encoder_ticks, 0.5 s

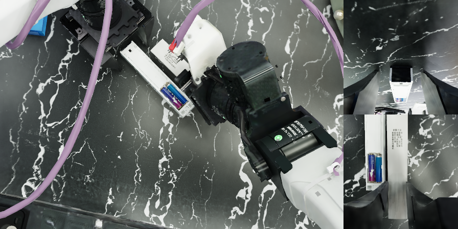R joints 40 95 51 -2 -11 -11, 292 -22 56, 39 59 -71, 84 -54 1, 27. L joints -23 123 89 -59 7 -78, 333 109 14, -8 -10 -99, 83 -55 -1, 58. Camera 143 -9 767, 13 3 -99, 22 -98 0
2508,3128,2626,2021,1918,1921,27,1790,3449,3064,1377,2123,1164,58

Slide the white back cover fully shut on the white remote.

2507,3129,2631,2015,1916,1921,0,1791,3445,3062,1376,2125,1166,60
